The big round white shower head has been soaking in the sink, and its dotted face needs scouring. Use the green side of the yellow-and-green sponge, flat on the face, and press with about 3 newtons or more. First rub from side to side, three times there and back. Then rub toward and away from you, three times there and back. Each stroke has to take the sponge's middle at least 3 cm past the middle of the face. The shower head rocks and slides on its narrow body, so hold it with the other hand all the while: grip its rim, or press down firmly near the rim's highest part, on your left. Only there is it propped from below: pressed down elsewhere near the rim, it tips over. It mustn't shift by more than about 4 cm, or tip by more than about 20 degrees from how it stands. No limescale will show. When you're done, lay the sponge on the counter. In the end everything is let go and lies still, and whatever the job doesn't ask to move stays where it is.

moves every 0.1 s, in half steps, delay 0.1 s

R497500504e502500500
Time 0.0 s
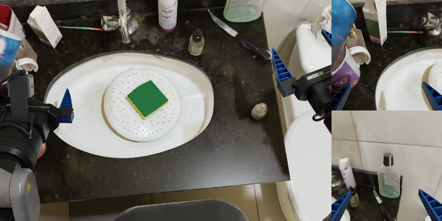C574 R564689335465525590593500536101e570716230 L433725323505559581600497496101e431720215

R488504510498498502500e504498503
R474508519e509498504
R458512526497496504500e511496504
R441520529493494505500e515494507
R431530531491494504500e521492508
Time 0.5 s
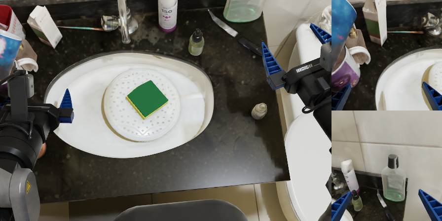C574 R556692340463527589593504537101e572716231 L433725323505559581600497496101e431720215

R416536532491492502500e523492509
R405548526491490502500e523490509
R396556518489488502500e523490509
R393568505490488500500e525488507
R389576494490486498500e525488505
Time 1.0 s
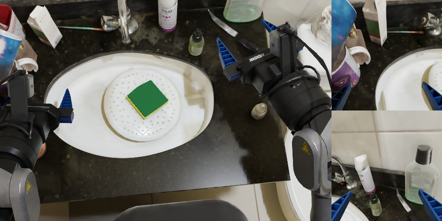C574 R533703346456532584590510543101e578713233 L433725323505559581600497496101e431720215

R388588477488484498500e525488505
R393596464488484498500e526486503
R400596451489482496500e526486503
R410598439489480496500e524488501
R422594433491482496500e522488500
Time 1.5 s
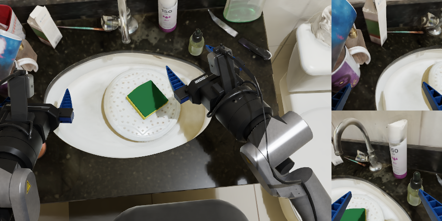C574 R508725337446540574583513554101e584710234 L433725323505559581600497496101e431720215

R435590430491482496500e521488498
R447580430491484496500e519490498
R463566440490488498500e515492499
R473550452492488498500e511494498
R486530471496492499500e506496499
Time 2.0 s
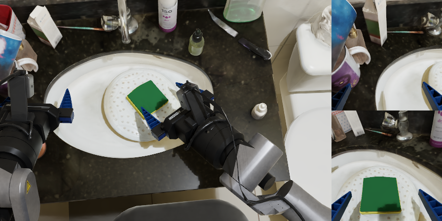C574 R496742323438545564577516562101e588708234 L433725323505559581600497496101e431720215

R495514487e504498501
R501504496
hold
hold
hold
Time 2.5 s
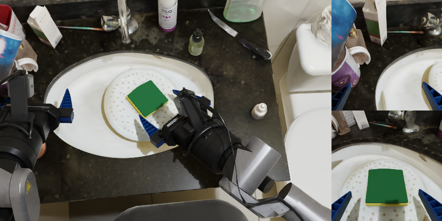C574 R495744321437546562575517564101e588708234 L433725323505559581600497496101e431720215

hold
R496506501
R493512505
R485524511
R480532516
R478534516
R480530516500498500500
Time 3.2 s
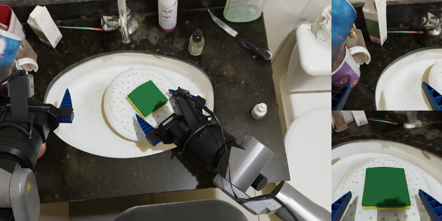C574 R492749323437546562575517563101e585709235 L433725323505559581600497496101e431720215

R485522511
R491514506e480510496
R493506503500498500460e484510491
R500502502498502502460
R504502501498502500460
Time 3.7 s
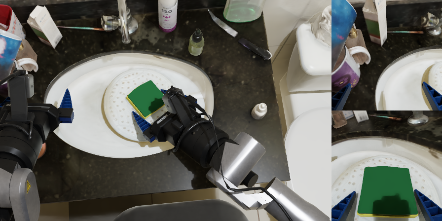C574 R490753325436546562574517565072e581711236 L433725323505559581600497496101e431720215

R502502500500500500460
R502502500500500500460
R500502500500500500460
R500500500500500500460
hold
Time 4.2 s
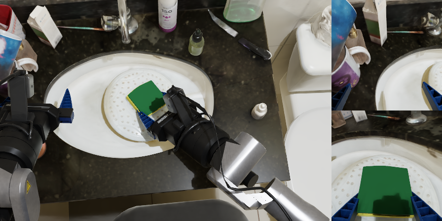C574 R490753325436546562575517565068e581711235 L433725323505559581600497496101e431720215

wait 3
R503480496505500495490
R507460495513500488490
R519430487530494473490
R531412478545488460490
R546422466559474449490e544482452
R556446456565462440490e567464450
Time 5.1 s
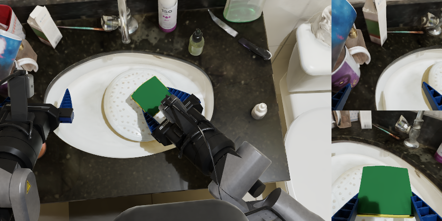C574 R495737321442542570565473571068e587709229 L433725323505559581600497496101e431720215

R566462454566460438490
R566460454568460438490
R567464452568460436490e565438431
R569468451566462438490
R571482451566466438490
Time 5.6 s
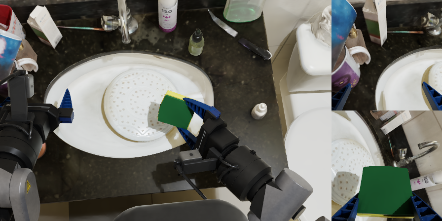C574 R511726310437531571506411545068e602696214 L433725323505559581600497496101e431720215

R571492451570468435490
R573508450570472437490
R578518448570474437490
R578524448572474437490
R576524448572474437490
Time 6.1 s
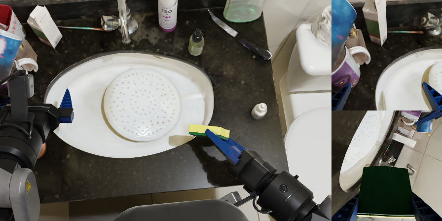C574 R528725297432521570448419473068e609682200 L433725323505559581600497496101e431720215

R571528453572474437490
R564532458572474437490
R542546474565482442490
R523558488558488446490
R504542499537492467490e494524517
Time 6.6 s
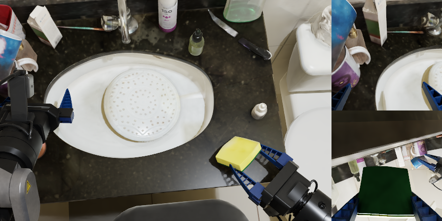C574 R540733288428516568430481431068e610678196 L433725323505559581600497496101e431720215

R499526504520494482490
R498510502509496494490
hold
hold
hold
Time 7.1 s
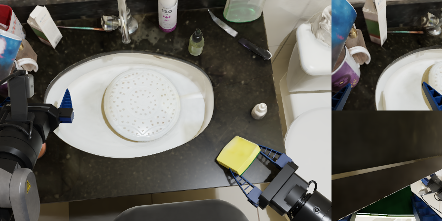C574 R541738288428515568432500427068e609681198 L433725323505559581600497496101e431720215

hold
R498500500500500500534
R500500500500500500534
R500498500500500500528
R500496500500500500509e515486517
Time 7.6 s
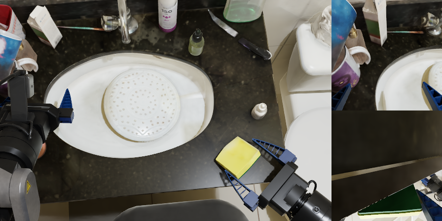C574 R541738289428515567432500427096e609680199 L433725323505559581600497496101e431720215

R502482498488504510500e526466522
R501472494474504519500
R502458492448512536500
R506450493429518551500
R502460492426522554500
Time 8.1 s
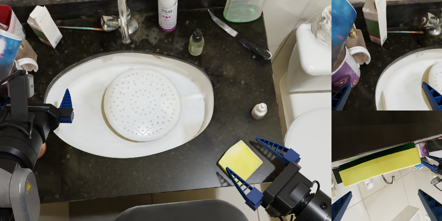C574 R542730289429519568430466437100e614671202 L433725323505559581600497496101e431720215

R502478492427524550500
R499484494425526550500
R499486496424526552500
R499492496426524552500
R499498494427524550500
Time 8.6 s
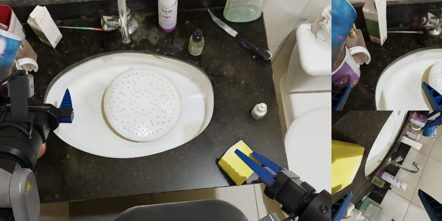C574 R542725288433533566459409504100e619654207 L433725323505559581600497496101e431720215

R501504494428532545500e503462517
R501510494431540541500
R503516496433546540500
R501520496433544538500
R500520498433546540500
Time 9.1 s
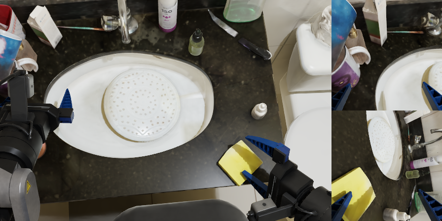C574 R543730286440552561506427568100e617654204 L433725323505559581600497496101e431720215

R503516505435548540500e439624400
R510524510431554537500e449610449
R508524510429554537500e469588494
R502522509440550525500
R502520511453544513500
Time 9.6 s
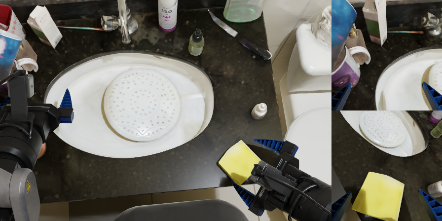C574 R544737285447569550557485581100e608675191 L433725323505559581600497496101e431720215

R494512507470528508500
R494506507481516504500
R497502504491508502500
R497498504
hold
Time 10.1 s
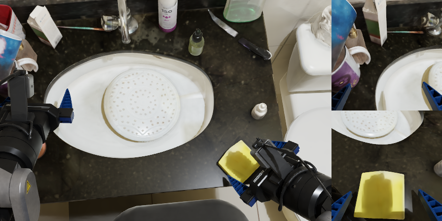C574 R544739286452575546569500573100e607683196 L433725323505559581600497496101e431720215

hold
hold
L500500500500500500460
L500500500500500500460
L500500500500500500460
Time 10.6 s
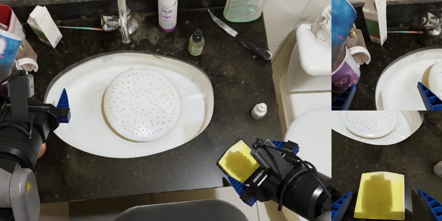C574 R544739286452575546569500573100e607683196 L433725323505559581600497496068e431720215

L500500500500500500460
L500500500500500500460
L500500500500500500460
L500500500500500500475
L500500500500500500493
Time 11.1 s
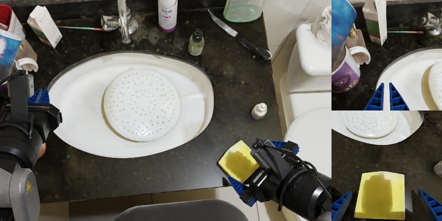C574 R544739286452575546569500573100e607683196 L433725323505559581600497496000e431720216

hold
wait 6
L513514505495500493500e503500507
L550548516483500474500e507500526
L597584524469500453500e513498546
L630600522458500445500e519496559
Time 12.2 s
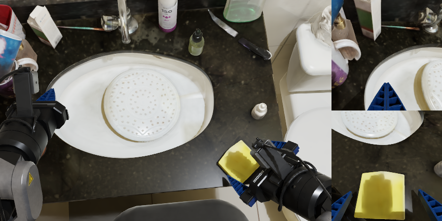C574 R544739286452575546569500573100e607683196 L442734326515566574598479499000e432719220

L637598509454500446500e520492561
L620576500458500457500e518492555
L578546495471498474500e513492537
L535516499487500491500e507496518
L510504500
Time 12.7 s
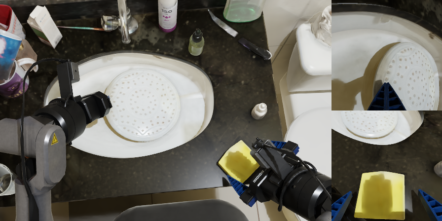C574 R544739286452575546569500573100e607683196 L465750327537576553586451511000e436718230

hold
hold
hold
L497510493e502502490
L490530480e504508472
L487536475e503508464
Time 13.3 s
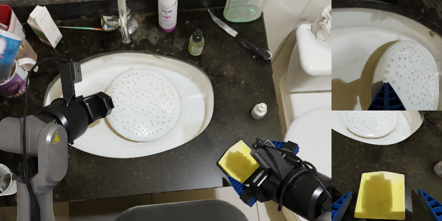C574 R544739286452575546569500573100e607683196 L466752326537576553587451510000e436718230

L489524482e502504478
L491524482494500501500
L491522482494500501500
L491522482494500501500
L491522484492500500500
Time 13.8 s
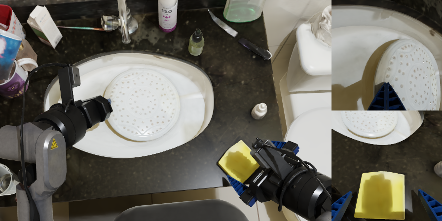C574 R544739286452575546569500573100e607683196 L465752325538574555586449509000e437719227

L491524484491498502500
L491524484493498503500
L493522484493500503500
L495522483493502503500
L495522483491500502500
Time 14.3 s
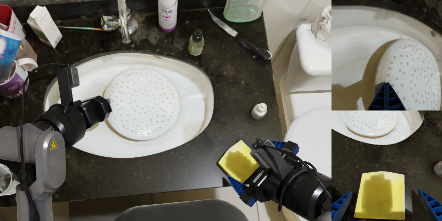C574 R544739286452575546569500573100e607683196 L465752326538574556586449509000e437719226

L495522483491500502500
L495522483493502503500
L495522483493502503500
L495522483492500500500
R498506500500502500500 L495522483492500500500
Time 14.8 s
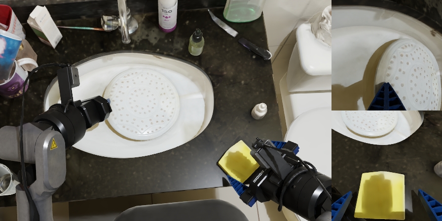C574 R544739286452575546569500573100e606684196 L465752326538574555586450509000e437719227

R496512501500504500500 L495522483492500500500
R490520500500510500500 L495522483493500503500
R487526502500514500500 L495522483493500503500
R484518501500510502500 L495522483492500500500
R487512502500506502500 L495522483492500500500
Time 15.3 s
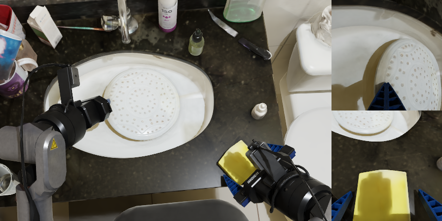C574 R542744286456575549574499567100e602688193 L465752326538574555586450509000e437719226

R496504501500502500460 L495522483492500500500
R498502502500502500460 L495522485493500503500
R500500502500500500460 L495522485493500503500
R498498502500500502460 L495522483491500502500
R500500502500500500460 L495522483492500500500
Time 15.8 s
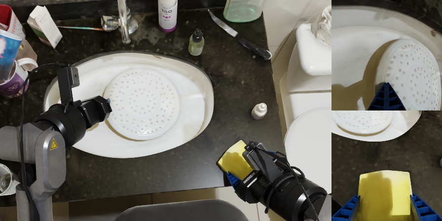C574 R541745286456575550575500566068e600690192 L465752326537574555586450510000e437719226

R502500502500500500460 L495522483494500501500
R500500500500500500460 L495522483494502501500
L495522483491500502500
L495522483491500502500
L497522483493500503500
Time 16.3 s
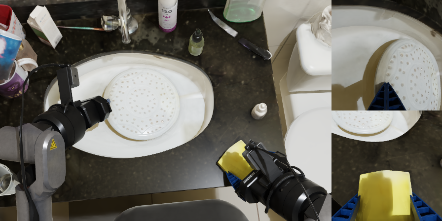C574 R541745286456575550575500566068e600690193 L465752326537574555586449510000e437719226

L497522483493502503500
L497522483492502500500
L497522483492500500500
L497522483492500500500
L497520483493500503500
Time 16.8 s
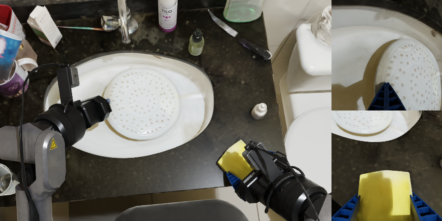C574 R541745286456575550575500566068e600690193 L465752326538574555586449510000e437719227

L497520483493502503500
L497522483492502500500
L497522483492500500500
L497520483494500501500
L497520483493500503500
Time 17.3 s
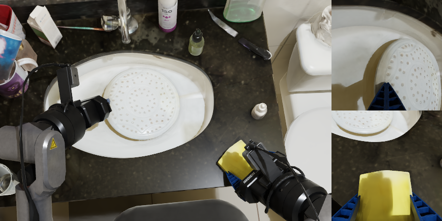C574 R541745286456575550575500566068e600690193 L465752326538574555586449510000e437719227

L497522483493502503500
L497522483492502500500
L497520483492500500500
L497522483492500500500
L497522483493500503500
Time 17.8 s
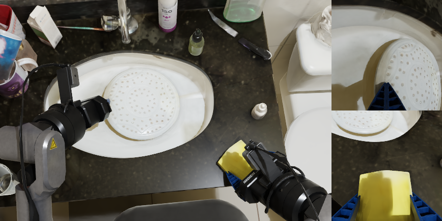C574 R541745286456575550575500566067e600691194 L465752326538574555586449510000e436719227

R490486510500498500490 L497520483493502503500
R480472518500496502490 L497520483494502501500
R452452545505490503490 L497520483492502500500
R432444564507488504490 L497522483492500500500
R420452574507488504490 L497522483494500501500
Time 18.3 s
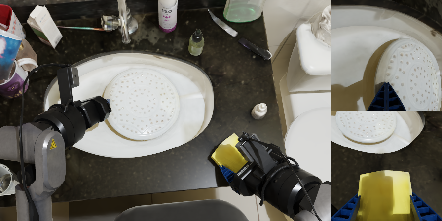C574 R533738293453574548572501569067e600695204 L465752325538574555586450509000e436719227

R420468574507490504490 L497522483494500501500
R440480553505492503490 L497522483491500502500
R460486535504496503490e493508556 L497520483491500502500
R484494517e503498527 L497520483493502503500
R494498507 L497522483494502501500
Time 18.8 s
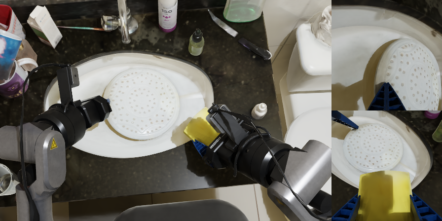C574 R521734304449571548569500573067e597703223 L465752326537574555586450510000e437719227

L497522483494500501500
L497520483492500500500
L497520483492500500500
L497520483492500500500
L497522483494500501500
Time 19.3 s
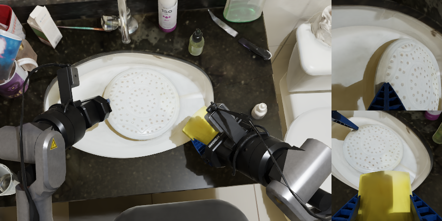C574 R521734304449572548569500573067e597702224 L465752326538574555586450509000e437719227

L497522483494500501500
L497520483494500501500
L497520483491502502500
L497522483491502502500
L497522483494500501500
L497520485494500501500
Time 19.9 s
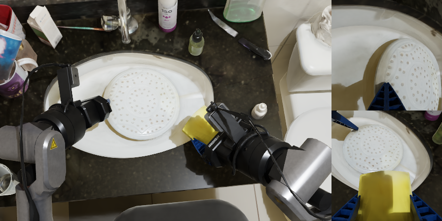C574 R521734304449571548569500573067e597702224 L465752326538574555586450509000e437719227

L497520483492500500500
L497520483491502502500
L497520483493502503500
L497522485494500501500
L497522485494500501500
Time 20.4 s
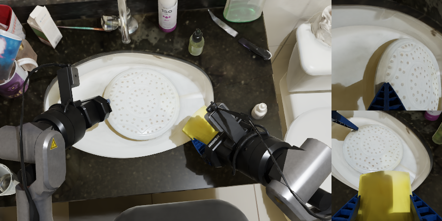C574 R521734304449571548569500573067e597702224 L465752325538574555586450509000e437719227

L497522483494500501500
L497520483494500501500
L497520483492500500500
L497522483491500502500
L497520483493502503500
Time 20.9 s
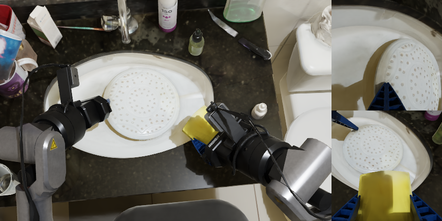C574 R521734304449571548569500573067e596703225 L465752326537574555586449510000e437719226

R496504507500500502490e497504505 L497520483493502503500
R486514530497502505490e480514520 L497520483492502500500
R468528557494504509490e456530544 L497520483492500500500
R446538575492504511490e438536565 L497522485494500501500
R423540576490502510490e425534579 L497522485494500501500
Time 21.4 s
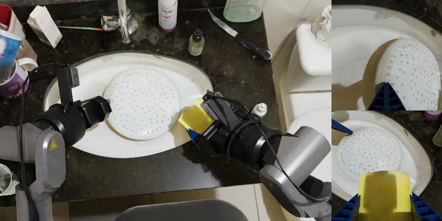C574 R516739314447571547570506571067e589706232 L465752325538574555586450510000e437719227

R407538569488498510490e416526583 L497522485494500501500
R403530556488494508490e419516576 L497520483493500503500
R414522540491492504490e432508562 L497520483493500503500
R443512521496494501490e456502538 L497520483492500500500
R474504507e481500514 L497520483492502500500
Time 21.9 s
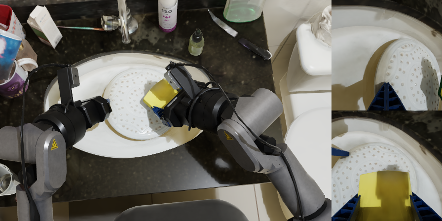C574 R496747326442572539568515572067e574711247 L465752326537574556586450510000e437719226

R492500500 L497520483492502500500
L497522485494500501500
L497522485494500501500
L497522485494500501500
L497520483494500501500
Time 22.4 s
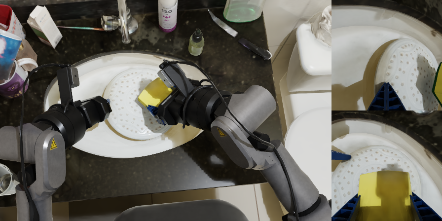C574 R495747326442572539567515572067e572711248 L465752326538574555586450509000e437719226

L497520483492500500500
L497520483492500500500
L497520485493502503500
L497522485493502503500
L497522485494500501500
L497520483492500500500
L497520483492500500500
L497520483494500501500
R502518502497500505490 L497520485493500503500
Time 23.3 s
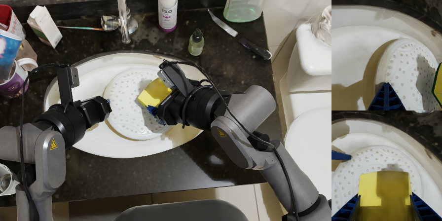C574 R495747326442572539567515572067e572711248 L465752325538574555586450510000e437719226

R501538504494500509490 L497522485493500503500
R508548500492502509490 L497522483492502500500
R509546494493502507490 L497520483492502500500
R507532493495500503490 L497520483494500501500
R509522494 L497520483493500503500
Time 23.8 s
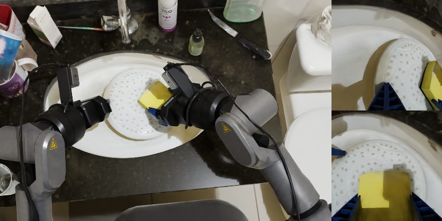C574 R495754327437569536566522572067e572712246 L465752325538574555586450509000e436719227

R510518492 L497520485494500501500
R510518492 L497520485494502501500
R510518492 L497520485492502500500
R510518492 L497520485492500500500
R510518492 L497520485494500501500
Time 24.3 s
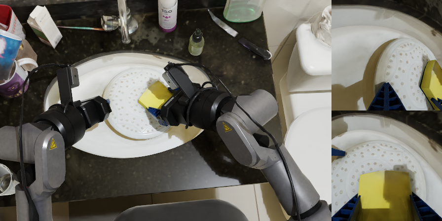C574 R495754327437569536565522572067e572712246 L465752325538575555586450509000e436719226

R510518492 L497520485494500501500
R510518492 L497520485493500503500
R510518492 L497520483493500503500
R510518490 L497520483494500501500
R510518490 L497520483494500501500
R510518492 L497520483494500501500
R510518492 L497520485494500501500
R510518492 L497520485492502500500
R504512489 L497520485492502500500
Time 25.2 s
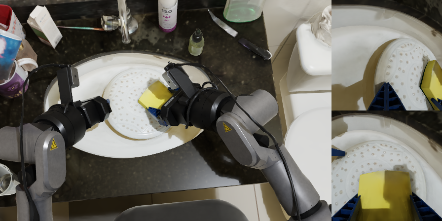C574 R495754327437568536565522572067e572712246 L465752325537574555586450510000e437719226

R497506485496500499490 L497520485493500503500
R472502476 L497520485493500503500
R447498467497498495490 L497520485494500501500
R429494459499496494490 L497520483494500501500
R422494454500496492490 L497520483494500501500
